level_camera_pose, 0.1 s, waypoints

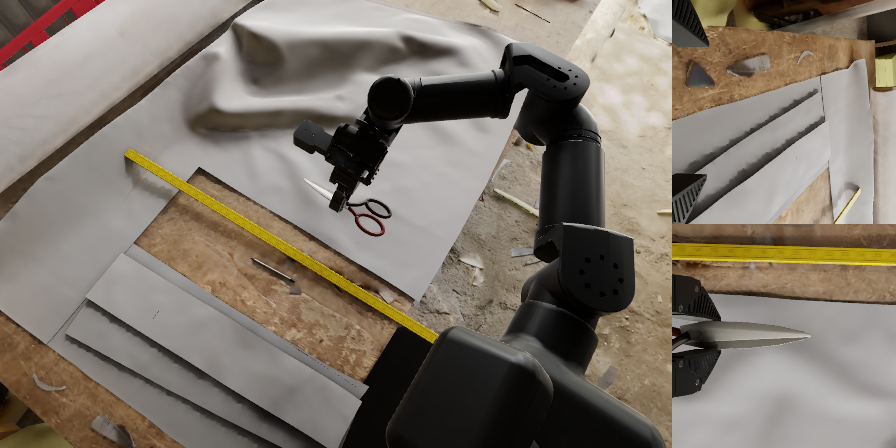R 12 901 424, -13 99 0, 50 7 87, 28. L -306 907 -137, -52 59 62, 75 -3 66, 108. Camera 1034, 0 93 38, 100 0 0
R503725356487599500550507587028 L423727216448559562575497566108

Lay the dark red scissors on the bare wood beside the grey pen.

R483736331488599501549505587001
